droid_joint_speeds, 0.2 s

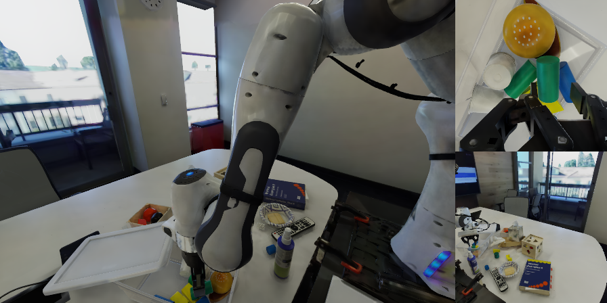R joints 39 47 -3 -118 7 165 -21, 451 332 75, 0 1 -100, -78 63 0, 45. Camera 171 536 603, 59 -72 -37, -78 -63 -2

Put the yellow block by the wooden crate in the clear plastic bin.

[-0.21, -0.48, -0.05, -0.27, -0.03, -0.21, -0.22, 0.49]
